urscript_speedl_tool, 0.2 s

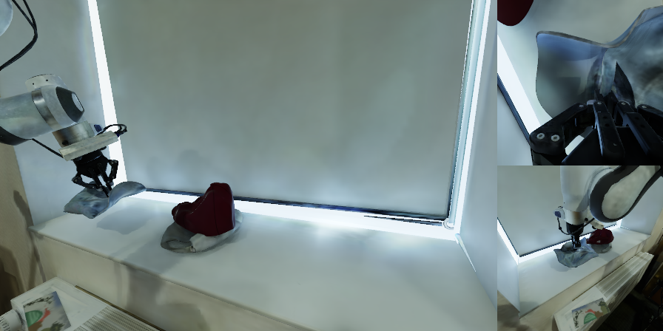R -446 215 725, 22 96 20, -70 29 -65, 11. Camera 339, -1 21 98, 100 5 0

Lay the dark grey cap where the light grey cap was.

speedl(in_tool([-0.065, 0.067, 0.091, -0.01, -0.04, -0.10]), a=5)
rq_move(255)
